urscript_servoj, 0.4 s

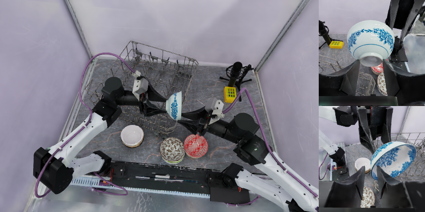R joints 50 43 49 -5 -21 0, 141 -37 357, 33 95 3, 95 -33 1, 26. L joints -27 62 51 14 62 -5, 201 34 340, 3 -100 2, -100 -2 4, 48. Camera -161 27 940, 51 4 -86, 9 -100 1
servoj([0.8692, 0.7432, 0.8491, -0.0804, -0.3605, 0.0029]) # right
rq_move(177) # right
servoj([-0.4664, 1.0739, 0.8815, 0.2494, 1.0761, -0.0804]) # left
rq_move(111) # left

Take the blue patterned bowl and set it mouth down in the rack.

servoj([0.8627, 0.7355, 0.8366, -0.1063, -0.3672, 0.0017]) # right
servoj([-0.4569, 1.0650, 0.8787, 0.2655, 1.0868, -0.0791]) # left
rq_move(240) # left
